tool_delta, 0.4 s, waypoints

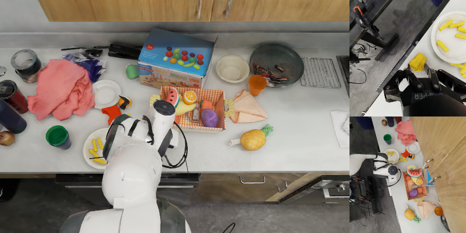R -121 1054 351, -26 95 -16, -62 -4 78, 51. Camera 1073, 0 89 46, 100 0 0

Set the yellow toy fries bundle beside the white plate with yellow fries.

R501500498500500500460
